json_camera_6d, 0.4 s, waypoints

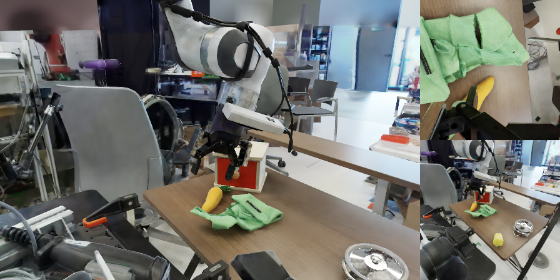R 3 88 676, -30 94 13, -87 -22 -45, 89. Camera 380, 0 -96 -27
{"arm": {"position": [0.003, 0.088, 0.676], "rotation": [0.394, 0.253, -0.883, -0.867, -0.216, -0.449], "gripper": 0.089}}

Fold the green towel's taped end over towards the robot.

{"arm": {"position": [-0.007, 0.041, 0.652], "rotation": [0.378, 0.248, -0.892, -0.879, -0.205, -0.430], "gripper": 0.089}}
